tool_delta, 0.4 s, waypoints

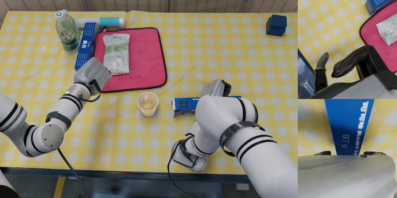R 235 825 390, 49 87 2, -4 0 100, 74, tips -17 84 134, -25 145 137, -30 87 92, -42 91 72, -59 88 68. L -195 701 389, -19 98 8, 53 3 85, 87, tips 10 72 136, 23 147 140, 32 81 94, 39 80 74, 53 87 60. Camera 869, -2 90 44, 100 3 0

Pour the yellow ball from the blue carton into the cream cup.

R469501441499499501506 L500500500499500500505t500501499i500499500
